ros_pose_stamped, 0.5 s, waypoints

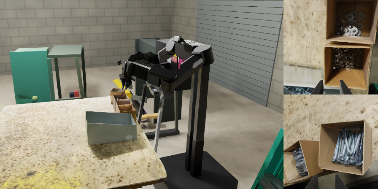R 420 -325 216, 62 24 -75, -37 -74 -55, 19. L 521 58 245, 20 -22 -96, -97 7 -22, 18. Camera 988 1687 817, -32 -88 -34, -94 34 0
right_pose: {position: {x: 0.4205, y: -0.3250, z: 0.2163}, orientation: {x: -0.892, y: 0.279, z: -0.277, w: 0.223}}
right_gripper: {position: 0.0193}
left_pose: {position: {x: 0.5214, y: 0.0579, z: 0.2453}, orientation: {x: -0.664, y: 0.733, z: -0.148, w: 0.001}}
left_gripper: {position: 0.0180}

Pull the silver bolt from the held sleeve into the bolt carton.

right_pose: {position: {x: 0.4203, y: -0.3259, z: 0.2177}, orientation: {x: -0.891, y: 0.279, z: -0.282, w: 0.222}}
right_gripper: {position: 0.0205}
left_pose: {position: {x: 0.5202, y: 0.0574, z: 0.2431}, orientation: {x: -0.664, y: 0.734, z: -0.145, w: -0.002}}
